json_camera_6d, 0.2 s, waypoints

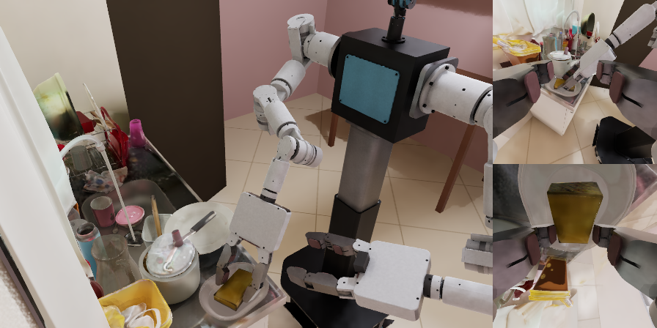R -35 369 1075, -33 94 8, 81 33 -49, 81. L 139 231 914, -81 -6 58, 49 -59 63, 101. Base. Camera 945, 0 -83 -56
{"right": {"position": [-0.035, 0.369, 1.075], "rotation": [0.483, 0.098, 0.870, 0.810, 0.328, -0.486], "gripper": 0.081}, "left": {"position": [0.139, 0.231, 0.914], "rotation": [-0.305, -0.802, -0.514, 0.495, -0.595, 0.634], "gripper": 0.101}, "base": [0.000, 0.000, 0.000]}

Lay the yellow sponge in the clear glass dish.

{"right": {"position": [-0.038, 0.369, 1.075], "rotation": [0.483, 0.098, 0.870, 0.810, 0.328, -0.486], "gripper": 0.091}, "left": {"position": [0.139, 0.231, 0.914], "rotation": [-0.305, -0.801, -0.515, 0.495, -0.596, 0.633], "gripper": 0.101}, "base": [0.000, 0.000, 0.000]}
